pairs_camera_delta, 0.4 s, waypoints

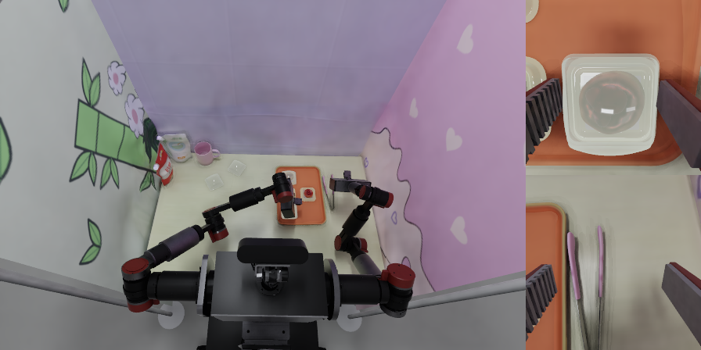R 346 29 1254, 1 -10 99, 100 5 -1, 70. L 127 150 1274, 23 48 85, 0 87 -49, 60. Camera 1220, 2 -49 -87

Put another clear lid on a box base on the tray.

R: position x=-5 y=+0 z=+0 rotation rx=-0.2 ry=-0.1 rz=-0.5 | L: position x=+0 y=-4 z=-8 rotation rx=-0.1 ry=-0.1 rz=+0.0 grip=+10
